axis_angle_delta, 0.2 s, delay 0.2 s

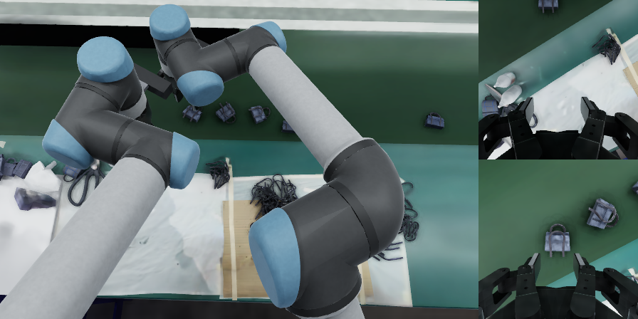R 649 210 87, 0 0 -100, -50 -87 0, 42. L 490 278 190, 0 0 -100, -50 -87 0, 59. Camera 121 65 988, 38 1 -93, 3 -100 0

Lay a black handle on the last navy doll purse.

done
